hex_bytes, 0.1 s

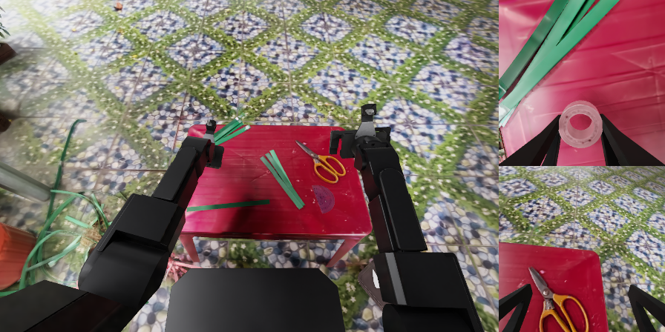R 294 498 397, 8 50 86, 99 -14 -1, 99. L -123 637 393, 6 93 37, 98 1 -18, 40. Base. Camera 679, 0 87 50, 100 0 0

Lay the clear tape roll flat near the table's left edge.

80080080080080080002B6F67217C280B7EC7F6A8A800800800
